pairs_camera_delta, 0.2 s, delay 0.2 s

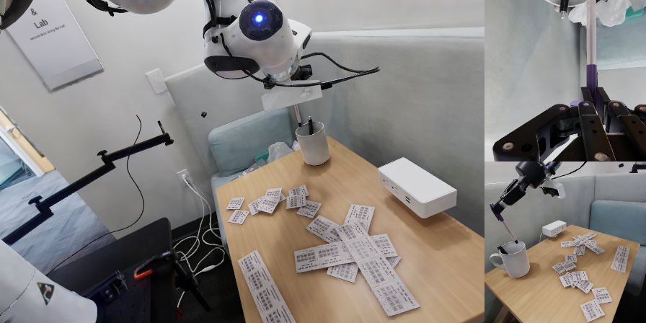R 143 -220 730, 34 4 94, -93 19 32, 11. Camera 503, -37 -79 -49

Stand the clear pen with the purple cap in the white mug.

position x=+38 y=+55 z=+35 rotation rx=+2.4 ry=-0.9 rz=-3.2 grip=-11
